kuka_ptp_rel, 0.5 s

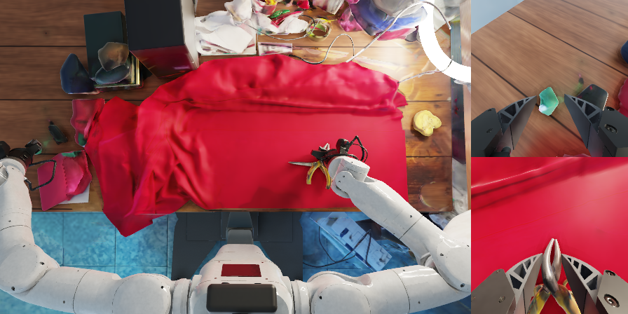R joints -6 -9 -29 -118 130 13 -47, 352 -305 27, 34 -1 -94, -29 -95 -10, 32. L joints 19 -8 17 -49 -112 30 -5, 364 753 57, 44 28 -85, 59 -81 3, 59. Camera 302 5 1123, 3 1 -100, 1 -100 -1

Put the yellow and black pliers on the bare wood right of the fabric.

R: PTP_REL {A1 2.66, A2 2.85, A3 1.75, A4 -1.99, A5 1.92, A6 3.71, A7 -2.37}
R: GRIP(0.0)
L: PTP_REL {A1 -4.34, A2 3.64, A3 -2.63, A4 -4.14, A5 3.45, A6 4.59, A7 2.56}
L: GRIP(58.6)
